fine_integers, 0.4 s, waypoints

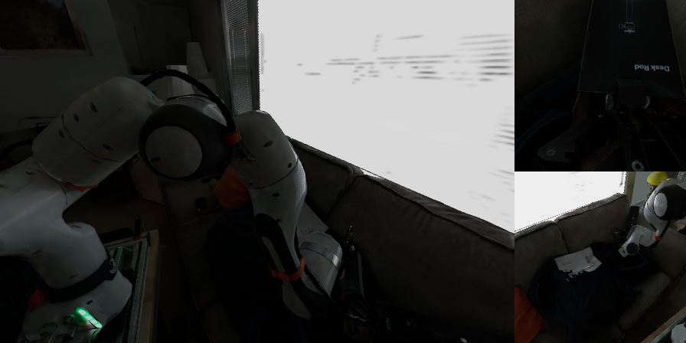R 673 -266 340, 61 -55 -57, -65 -76 3, 9. Camera 282 -447 969, 29 84 -46, 94 -34 -2
67256,-26626,34044,23649,-8567,12137,887

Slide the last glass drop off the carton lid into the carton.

67241,-26658,34035,23658,-8561,12141,1494
